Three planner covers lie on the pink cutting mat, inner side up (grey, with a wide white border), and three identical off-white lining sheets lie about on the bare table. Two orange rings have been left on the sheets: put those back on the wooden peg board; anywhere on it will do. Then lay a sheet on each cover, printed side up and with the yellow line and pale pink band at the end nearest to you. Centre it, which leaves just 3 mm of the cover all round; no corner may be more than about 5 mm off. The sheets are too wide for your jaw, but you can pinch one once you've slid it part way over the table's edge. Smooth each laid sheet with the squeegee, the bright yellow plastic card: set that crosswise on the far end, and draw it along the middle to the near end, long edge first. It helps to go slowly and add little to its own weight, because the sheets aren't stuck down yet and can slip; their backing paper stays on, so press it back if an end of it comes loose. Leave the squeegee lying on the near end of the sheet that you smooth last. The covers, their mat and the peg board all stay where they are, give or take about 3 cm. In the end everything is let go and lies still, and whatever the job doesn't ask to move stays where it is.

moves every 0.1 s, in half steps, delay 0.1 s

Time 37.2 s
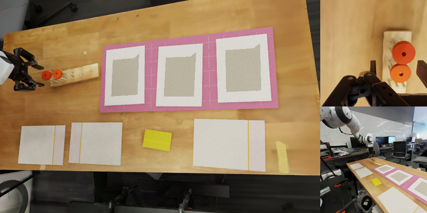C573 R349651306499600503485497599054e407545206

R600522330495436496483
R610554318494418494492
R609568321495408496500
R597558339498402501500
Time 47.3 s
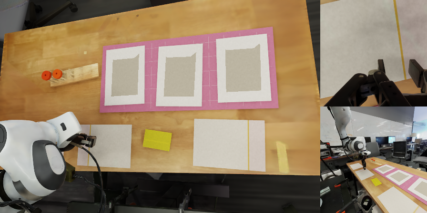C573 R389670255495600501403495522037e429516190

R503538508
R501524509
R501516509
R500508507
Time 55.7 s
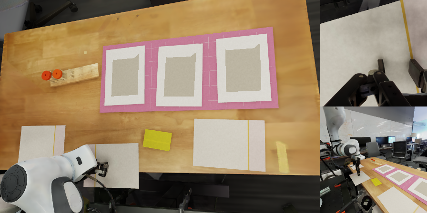C573 R398675232496600500403496523037e430513185

hold
hold
hold
hold
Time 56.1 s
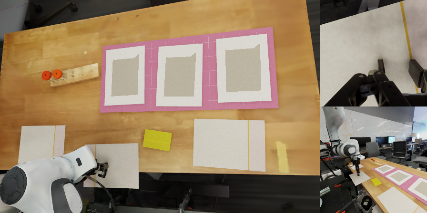C573 R398674232496600501403496523037e430513185

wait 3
R500502500
R500504500
R500506500
R500508500
R500508500
R500510500
R500510500
R500508500
R500506500
R499504498
R499502496
R499500496
hold
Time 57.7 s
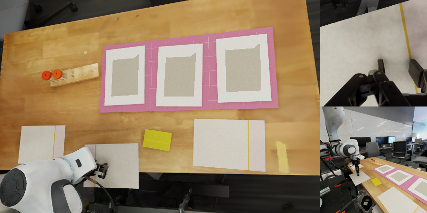C573 R398674231496600501403495523037e430512184

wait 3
R500500500
R500502500
R502504499
R502506499
R503506501
R501508502
R501506502
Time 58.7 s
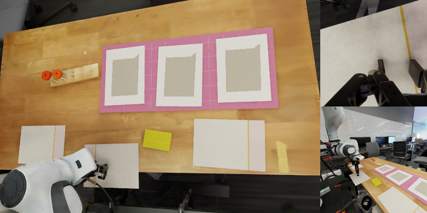C573 R398675231496600501403495524037e430512184

R501506502
R500504500
R501502497
R499500496
R499498496
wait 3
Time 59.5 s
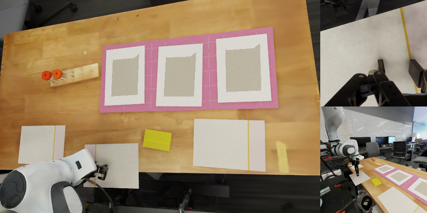C573 R398675230496600501403496524037e430512184

hold
R501498497
R499498496
R498498494
R498498494
R499498496
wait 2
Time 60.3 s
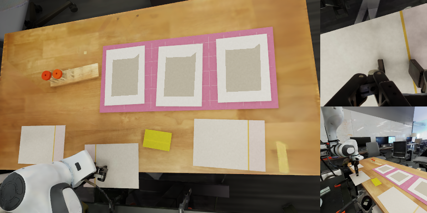C573 R398674229496600501403495524037e430512184

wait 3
R500502500
R500504500
R500506500
R500508500
R500508500
R500508500
R500508500
R499506498
R498502497
R498502497
R499500496
hold
